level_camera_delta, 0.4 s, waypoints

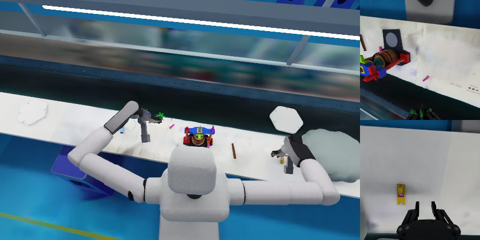R 602 1241 389, -1 100 6, -99 -2 14, 27. L -153 1067 559, 40 89 21, -91 40 3, 4. Camera 1297, -2 88 47, 100 2 0

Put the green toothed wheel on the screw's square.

R558500472494511499499 L611468474494504516496
